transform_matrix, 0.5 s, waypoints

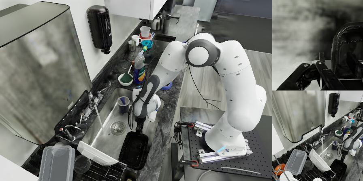R 463 -27 -96, -7 40 -91, 12 91 39, 45. Camera 422 471 867, 9 -68 -73, -99 -14 0
matrix: -0.990 0.122 -0.074 0.463 0.082 0.913 0.399 -0.027 0.116 0.389 -0.914 -0.096; gripper: 0.045

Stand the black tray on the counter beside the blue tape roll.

matrix: -0.991 0.126 -0.052 0.473 0.094 0.908 0.408 -0.024 0.099 0.399 -0.911 -0.104; gripper: 0.001
